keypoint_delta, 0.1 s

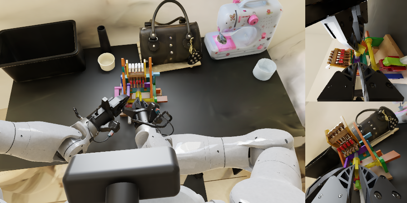R -53 733 436, -20 32 93, 84 54 -1, 7. L -99 731 454, 67 7 74, 1 100 -10, 9. Camera 856, 0 86 51, 100 0 0

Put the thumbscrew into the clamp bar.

R500499502507502502495495502 L499501500498494501499512499
